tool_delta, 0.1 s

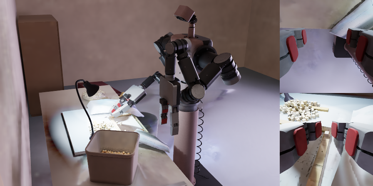R -183 826 1848, -71 52 -47, -53 3 85, 30. L 146 698 1396, 1 100 3, -34 -3 94, 106. Camera 851, 0 34 94, 100 0 0

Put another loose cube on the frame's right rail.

R507500496500500500501 L499502501500500500499
